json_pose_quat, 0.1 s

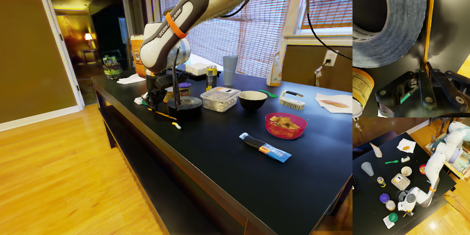R 791 163 20, 18 3 -98, -15 99 0, 6. Camera 170 510 324, 72 -54 -45, -62 -78 -6
{"arm": {"position": [0.791, 0.163, 0.020], "rotation": [0.092, -0.076, 0.993, 0.009], "gripper": 0.006}}

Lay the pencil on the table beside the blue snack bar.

{"arm": {"position": [0.788, 0.163, 0.071], "rotation": [0.090, -0.071, 0.993, 0.008], "gripper": 0.000}}
